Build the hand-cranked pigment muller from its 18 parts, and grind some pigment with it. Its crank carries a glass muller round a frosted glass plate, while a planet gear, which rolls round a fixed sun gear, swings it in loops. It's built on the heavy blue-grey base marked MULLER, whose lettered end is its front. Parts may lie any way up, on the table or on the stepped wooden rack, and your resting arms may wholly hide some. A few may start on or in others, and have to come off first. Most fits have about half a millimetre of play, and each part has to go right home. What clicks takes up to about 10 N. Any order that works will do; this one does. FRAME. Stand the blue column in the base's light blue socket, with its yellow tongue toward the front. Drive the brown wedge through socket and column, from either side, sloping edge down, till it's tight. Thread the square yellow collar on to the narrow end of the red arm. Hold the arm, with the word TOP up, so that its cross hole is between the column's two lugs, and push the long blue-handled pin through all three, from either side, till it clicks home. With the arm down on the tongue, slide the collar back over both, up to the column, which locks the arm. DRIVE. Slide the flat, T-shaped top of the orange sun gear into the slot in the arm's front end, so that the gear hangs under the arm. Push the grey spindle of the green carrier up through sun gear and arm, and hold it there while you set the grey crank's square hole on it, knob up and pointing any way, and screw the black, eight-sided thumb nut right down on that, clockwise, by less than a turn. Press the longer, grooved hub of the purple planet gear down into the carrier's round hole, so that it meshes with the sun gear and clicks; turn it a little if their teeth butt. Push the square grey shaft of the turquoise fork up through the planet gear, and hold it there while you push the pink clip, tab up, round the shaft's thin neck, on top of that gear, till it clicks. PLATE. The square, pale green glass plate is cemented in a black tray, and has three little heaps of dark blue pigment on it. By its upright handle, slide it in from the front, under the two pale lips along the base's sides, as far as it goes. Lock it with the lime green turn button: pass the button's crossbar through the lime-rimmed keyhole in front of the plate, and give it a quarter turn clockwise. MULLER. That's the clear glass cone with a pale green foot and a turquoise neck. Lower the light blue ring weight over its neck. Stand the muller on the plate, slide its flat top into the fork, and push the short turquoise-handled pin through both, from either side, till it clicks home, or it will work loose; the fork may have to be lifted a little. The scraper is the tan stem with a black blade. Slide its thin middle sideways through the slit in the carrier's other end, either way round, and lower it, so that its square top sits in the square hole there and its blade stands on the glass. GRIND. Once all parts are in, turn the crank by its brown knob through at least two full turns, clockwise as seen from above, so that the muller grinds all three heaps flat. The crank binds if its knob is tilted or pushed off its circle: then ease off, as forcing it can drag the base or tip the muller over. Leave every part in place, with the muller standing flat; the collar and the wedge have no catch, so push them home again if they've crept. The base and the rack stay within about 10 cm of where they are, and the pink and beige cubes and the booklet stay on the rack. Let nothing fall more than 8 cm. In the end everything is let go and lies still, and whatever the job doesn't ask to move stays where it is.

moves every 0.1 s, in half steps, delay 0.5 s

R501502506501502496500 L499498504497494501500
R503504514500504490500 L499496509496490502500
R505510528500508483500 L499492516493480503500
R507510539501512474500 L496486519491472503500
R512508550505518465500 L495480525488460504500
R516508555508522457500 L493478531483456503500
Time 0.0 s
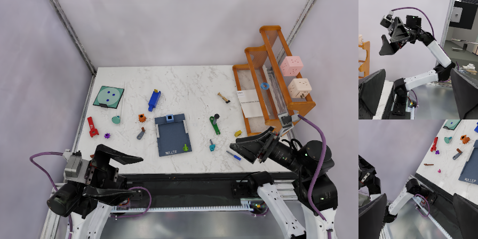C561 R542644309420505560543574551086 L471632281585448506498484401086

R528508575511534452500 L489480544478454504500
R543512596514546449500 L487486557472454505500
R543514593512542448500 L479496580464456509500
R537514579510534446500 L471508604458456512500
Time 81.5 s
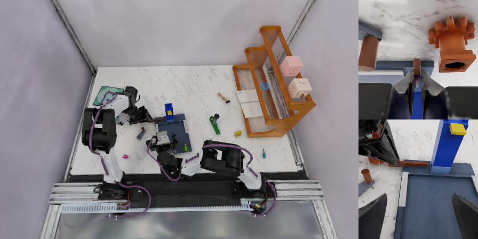C561 R477719352482505598598492518085 L460735377526597504484500599008

L498498503
L498498503
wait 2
L500498500
L503496499501500503493
L504496501
L504496501
L508496503
L511496505
L514496505
L514496507
L514496507
L515496510
L512496511
L509496511
L505496511
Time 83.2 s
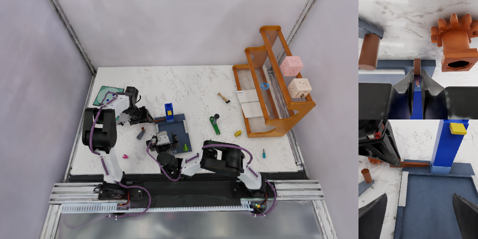C561 R477719352482505598598492518085 L461735377526597504485500599008

L505496511
L505496511
L505496511
L503496509
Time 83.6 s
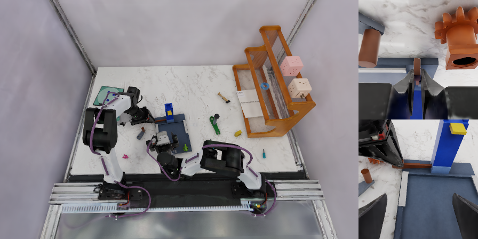C561 R477719352482505598598492518085 L462735376526597503485501599008

L504498508
L504498508
L504500505
L500500500500500500493
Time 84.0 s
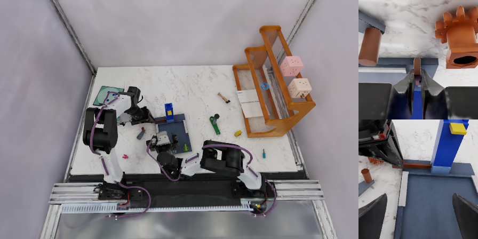C561 R477719352482505598598492518085 L462735376524597503484501599008

hold
hold
hold
L498496510505498496493
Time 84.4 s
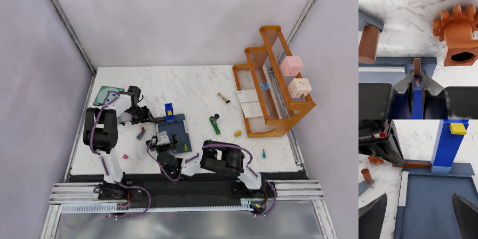C561 R477719352482505598598492518085 L462734377524597503484501599008

L494492523509496494493
L498490528512496494493
L499486533513494492493
L500486534515494493493
L500484539515494493493
L500484539516494494493
L500484539516494494493
L501488530512496496493
L501492523509496497493
L502496518507498497493
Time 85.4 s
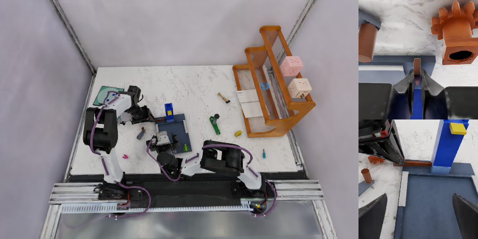C561 R477719352482505598598492518085 L463734377525597504484500599008

L502494518508498496493
L503498514505498496493
L503500507502498497493
L503502502501500498493
L503502499498500499493
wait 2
L495502497
L495502497
L495502497
L495502497
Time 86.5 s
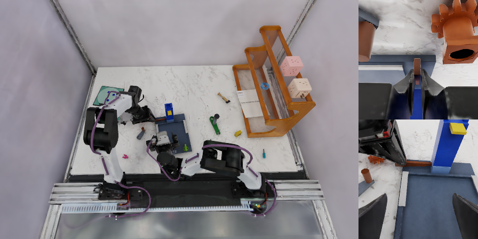C561 R477719352482505598598492518085 L464734377525597504484500599008

L495502497
L495502497
L497502498
L498502496
L499502497
L501502496
L501502496
L498502496
L498502496
L498502496
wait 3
L506502499
L512502501
L513500502
L515500503
L520498506
L520496506
L524496507
L527496507
L524496507
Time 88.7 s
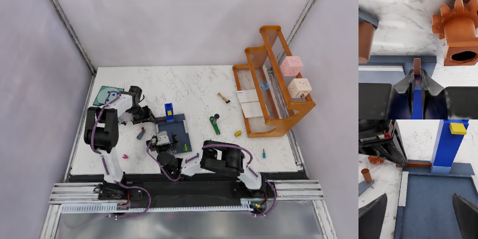C561 R477719352482505598598492518085 L464735377525597503484501599008

L526496508
L526496508
L524496507
L524496507
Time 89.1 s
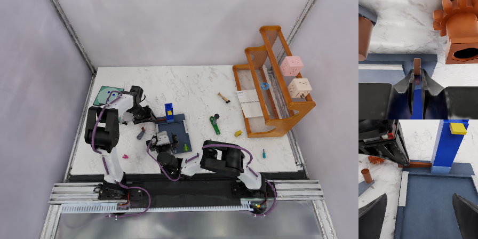C561 R477719352482505598598492518085 L466735378526597503484501599008

L524496507
L523496509
L524496507
L524498507
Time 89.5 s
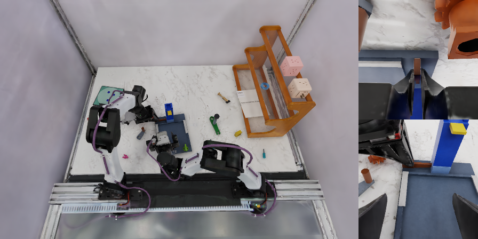C561 R477719352482505598598492518085 L468735378526597503484501599008

L521498508
L517498507
L514498505
L509500504
